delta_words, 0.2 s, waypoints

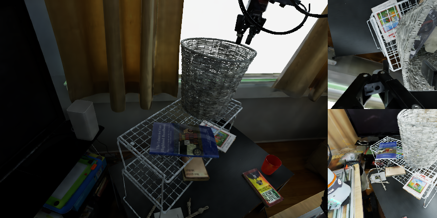R 335 207 736, -10 99 -8, -89 -12 -44, 55. Camera 871, 3 61 79, 100 -5 0

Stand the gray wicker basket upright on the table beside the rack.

R left 3 down 28 near 5 tipaway 1 ccw 1 tipleft 1 close 3
